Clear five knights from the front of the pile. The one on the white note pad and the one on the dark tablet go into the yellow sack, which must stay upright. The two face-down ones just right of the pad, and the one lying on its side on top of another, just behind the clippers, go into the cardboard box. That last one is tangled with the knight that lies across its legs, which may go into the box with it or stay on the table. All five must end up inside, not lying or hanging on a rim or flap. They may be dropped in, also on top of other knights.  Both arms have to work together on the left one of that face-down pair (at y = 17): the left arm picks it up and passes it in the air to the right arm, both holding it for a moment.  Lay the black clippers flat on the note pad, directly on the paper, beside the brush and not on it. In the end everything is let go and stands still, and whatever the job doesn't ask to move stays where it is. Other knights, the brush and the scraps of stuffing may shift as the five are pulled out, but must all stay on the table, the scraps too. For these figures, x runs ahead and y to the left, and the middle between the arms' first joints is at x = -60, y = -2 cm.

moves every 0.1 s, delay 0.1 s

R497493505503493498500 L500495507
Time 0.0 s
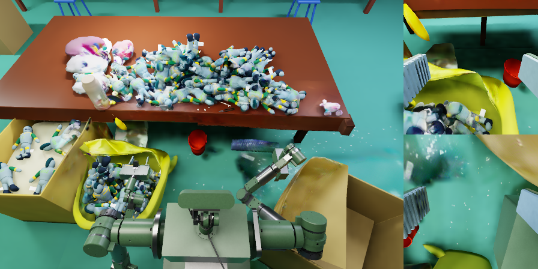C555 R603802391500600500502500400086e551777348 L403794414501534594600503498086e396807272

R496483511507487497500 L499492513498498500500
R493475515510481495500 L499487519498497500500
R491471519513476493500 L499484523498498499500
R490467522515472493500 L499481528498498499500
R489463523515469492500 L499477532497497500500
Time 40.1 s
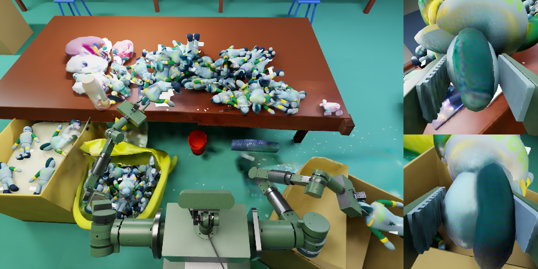C555 R670738321578556472480480404051e566760371 L413740483552504585577541451042e353772347

hold
hold
hold
R500500499500500500535
R500500500500500500535
R500500500500500500525
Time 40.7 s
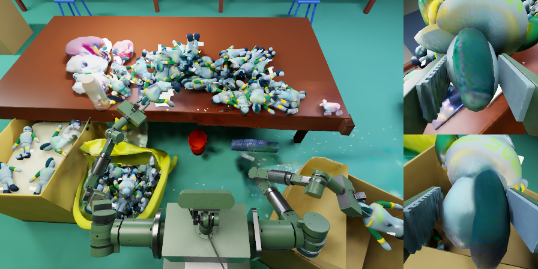C555 R670738321578556472480480404070e566760371 L413740483552504585577541451042e353772347

R500500500500500500505
hold
hold
hold
hold
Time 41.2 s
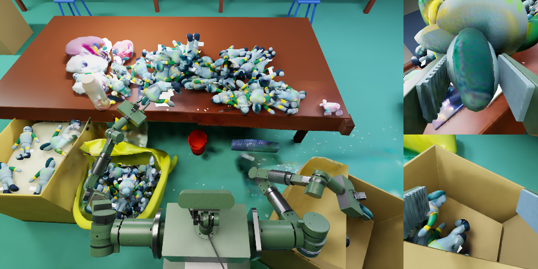C555 R670738321578556472480480404086e566760371 L413740483552504585577541451042e353772347

hold
hold
hold
R501499507500498500500e499499500
R503497529501492501500e496497500
R504494557502483501500e492495500
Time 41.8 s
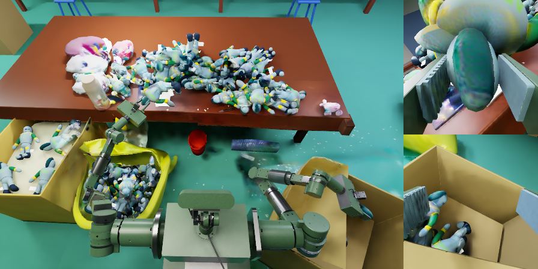C555 R670738324579556474483480404086e566759371 L413740483552504585577541451042e353772347

R501491583503475501500e489494499
R491490605503469502500e486493498
R475489620503464503500e483491498
R455489627503460504500e482490497
R435489626502457505500e481490497
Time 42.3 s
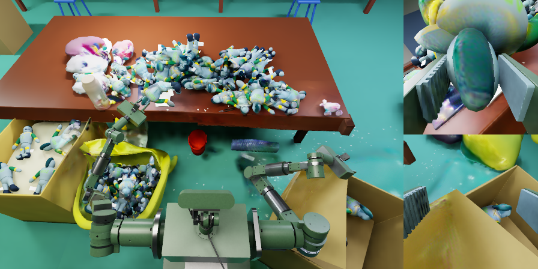C555 R664733377577560523538486409086e559756370 L413740483552504585577541451042e353772347

R416489618501456504500e481489496
R400490604501456504500e480490495
R391492585499457504500e482490495
R391493564499460504500e484490496
R399494544499465504500e486491496
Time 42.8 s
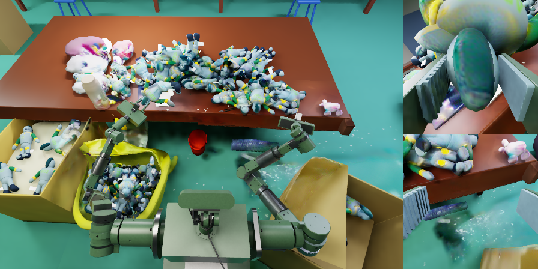C555 R614729434530565570594493466086e549751368 L413740483552504585577541451042e353772347

R414495528498471502500e488493496
R436496515499479501500e491495497
R463498507500488501500e495497498
R487500502499496501500e499499500
R498500500
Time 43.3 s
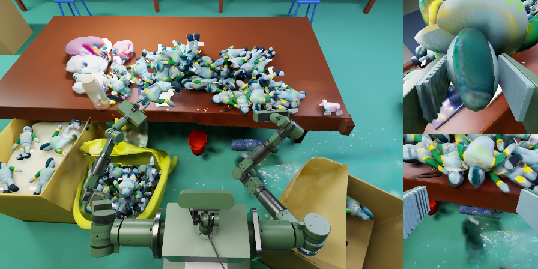C555 R580727446498566575600496507086e544748366 L413740483552504585577541451042e353772348

hold
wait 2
R495501500500496500500 L513500497498503502490
R490503500500493500500 L527500493495507504490
R487504500499491501500e518509507 L542499490493511507490
R486504500498489501500e524511510 L551499488492514509490
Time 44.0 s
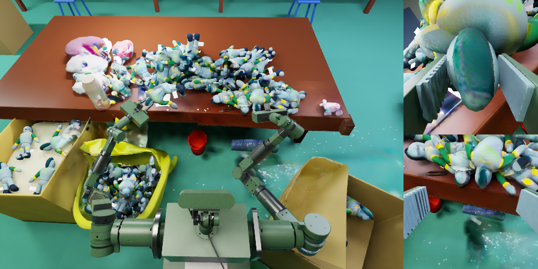C555 R576727446492567574599497514086e545748367 L421741481558511581571542443042e354768351

R486506501498487500500 L557497485491515509490
R482507501499486501500 L562497484490516510490
R478507500498484502500e518507506 L564499486490516510490
R476508500498482501500e524508509 L563500487490516509490
R478508500498482501500 L564504489491516509490
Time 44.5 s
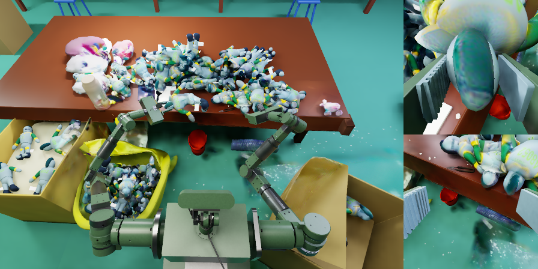C555 R566730447470568567591500541086e554751370 L453742472574536556543539419042e361754368

R477508500498482501500 L564507491491516509490e548478536
R477508500498483501500e516504505 L565510491491515509490e556479534
R479506500498485501500e519505506 L566512491491515509490
R485506500498487501500 L561510492491514508490
R486505500499489501500 L557509493491513507490
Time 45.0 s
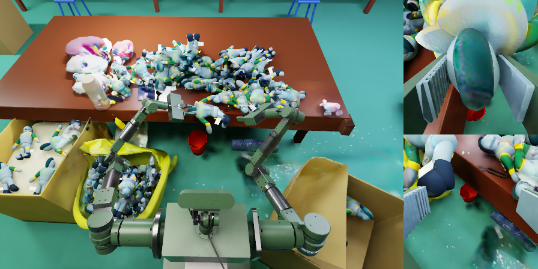C555 R553734447450570551574504568086e562752373 L487749467578557526511528405042e387740385

R487504499499491501500 L546507493494511506490e559480513
R489503499499492501500e517504505 L535504495495508505490e552485507
R494502500499495500500e517505504 L520502497497504502490
L507498498
L500500500
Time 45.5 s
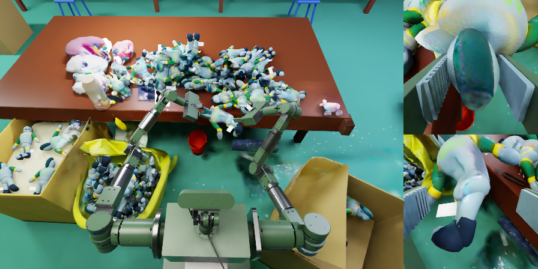C555 R548735447442570542563506577086e566753375 L506752464575566508494519402042e411730391

hold
hold
hold
R496507503
R491514506
R485521509
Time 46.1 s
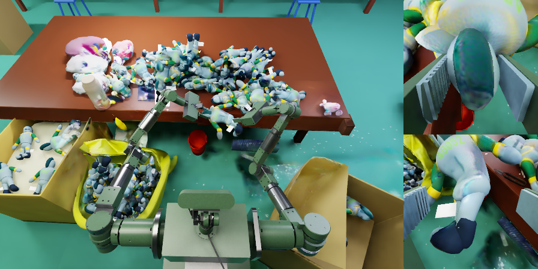C555 R547737448442570543563506577086e566754374 L506752464575566509495519402042e411730391

R482526511e504519491
R482527512e507520491
R484526512
R485522510
R487518509
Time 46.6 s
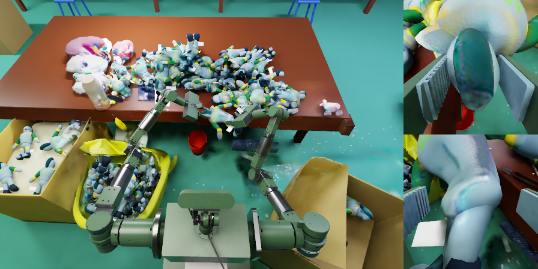C555 R538750454442570543564506577086e566761370 L506752464575566509495519402042e411730391

R490513507e505509496
R492510505e508508498
R497506503500500500460
R500502501500501500460
R500500500500501500460
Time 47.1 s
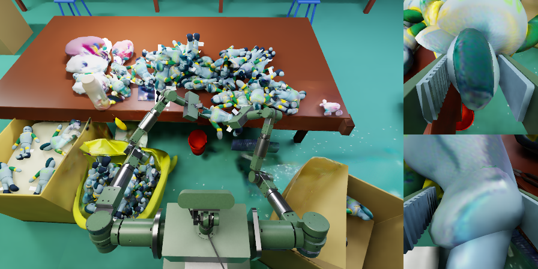C555 R534756457442570542563506577066e566764368 L506752464575566509495519402042e411730391

R500500500500500500460
R500500500500500500460
R500500500500500500460
hold
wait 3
L500500500500500500539
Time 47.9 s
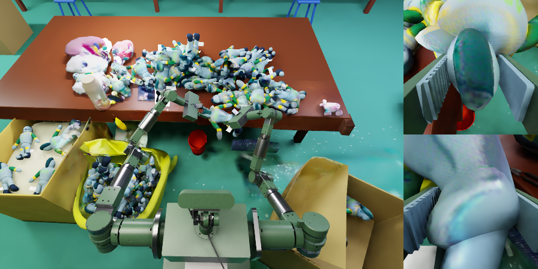C555 R534756457442570542563505577062e566764368 L506752464575566509494519402042e411730391

L500500500500500500539
L500500500501500500529
L500500500501500500509
hold
hold
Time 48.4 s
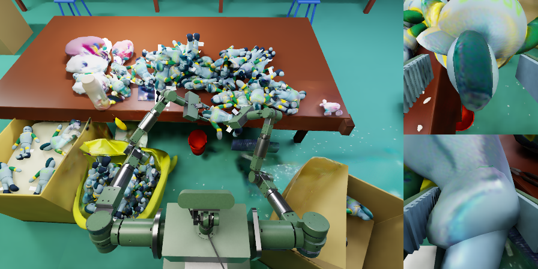C555 R534756457443570542564505577062e567764368 L506752464575565509495519402080e410731391

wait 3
R508494499
R515488497
R523481496500502500490
R528475496501504501490
R531472498502510501490 Le508505499
R532470499502515501490e513496506 Le509506498
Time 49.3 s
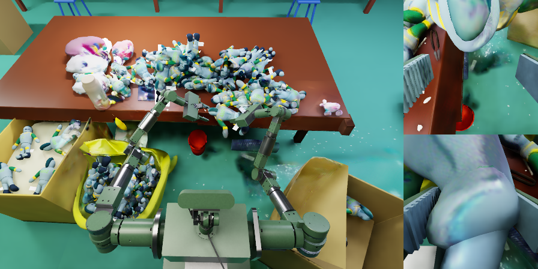C555 R545748455445569546567505574062e570762371 L505752465575565509496519402080e410731390

R530469501503522502490e507498503
R529469503504528502490
R528471502504530502490 L507502506499495497500
R528472502504530501490 L515504511497490494500
R529476500505530500490 L523508516496486491495e520526492
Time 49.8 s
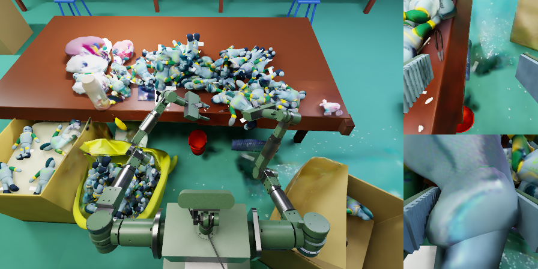C555 R562731456471565571594505534062e571761372 L507752466577563512501518402080e413735389

R529479498507530499490 L529510521496482489495e525532489
R530485496507529498490 L533513523495479487494
R531490494507528497490 L535513525495478486500
R530493493507526496490 L535516524497478488494
R528493494507524496490 L535517523499478491495
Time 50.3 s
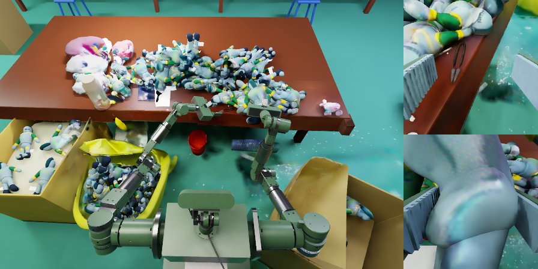C555 R579722454518555582598501478062e568762371 L524757479580547538541505409071e425748384

R522495495505519497490 L532518520500480493500
R517496496504514498490 L530518518501481495500
R509498498502507499490 L524515513501485497500
L519511509501489498500e522499492
L509507505500494499500e508498498
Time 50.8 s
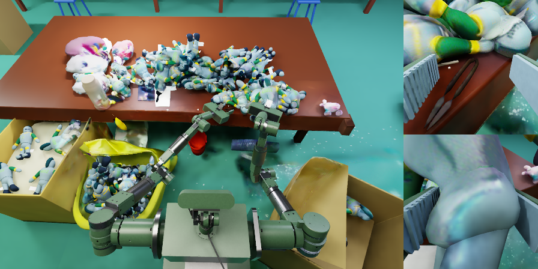C555 R587720451541547578588500453062e568764370 L541766489566537565571497430068e442755376

L501502501
hold
hold
hold
hold
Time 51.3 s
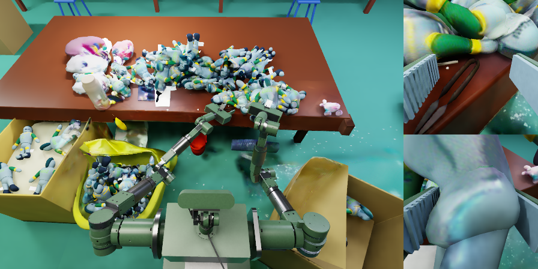C555 R587720451541547578588500453062e568764370 L541767489565538566571498430068e444754376

hold
hold
hold
R505497499501501500490e500499501
R522489494503505500490e501498502
R545480487506511501490e502496503
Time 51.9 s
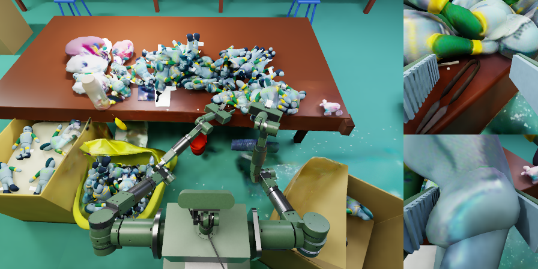C555 R589719451542547578588500452062e568763370 L541767490565538566572498430068e444754375

R566474477509517501490e503495504
R584472464510521501490e504495504
R596476448509526502490e505493506
R603483430508530502490e507492506
R604494412506533503490e507493506
